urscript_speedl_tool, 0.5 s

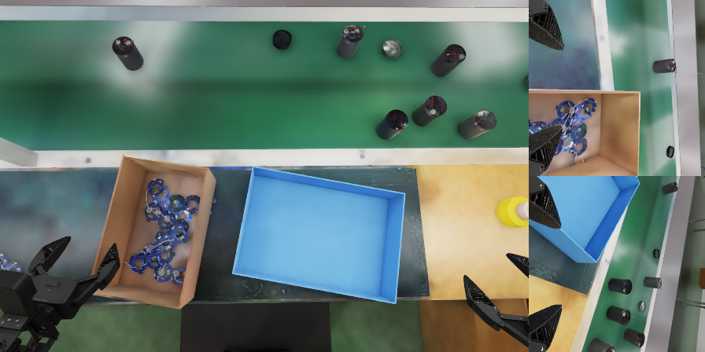R 438 632 -34, -32 59 75, 91 -3 42, 92. L -346 696 13, 11 64 76, 99 0 -15, 92. Camera 865, 2 98 21, 100 -2 0

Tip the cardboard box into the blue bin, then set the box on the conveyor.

speedl(in_tool([0.000, 0.000, 0.000, 0.00, 0.00, 0.00]), a=5) # right
rq_move(0) # right
speedl(in_tool([-0.003, 0.001, 0.000, 0.00, -0.01, 0.00]), a=5) # left
rq_move(12) # left
